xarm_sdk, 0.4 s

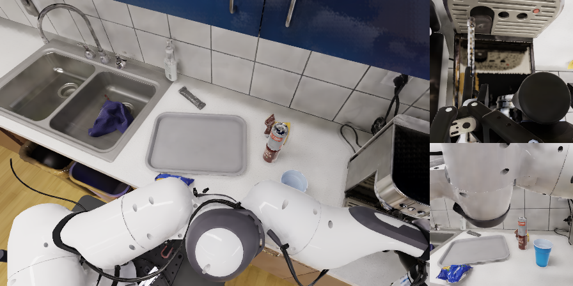R 432 -695 308, 79 16 -60, -19 98 1, 87. Camera 86 -300 1003, 49 21 -84, 39 -92 0
arm.set_servo_cartesian([432.5, -695.1, 307.6, 178.6, 53.5, -170.2])
arm.set_gripper_position(850)

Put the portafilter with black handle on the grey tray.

arm.set_servo_cartesian([435.0, -697.1, 313.5, 179.6, 54.2, -169.9])
arm.set_gripper_position(848)
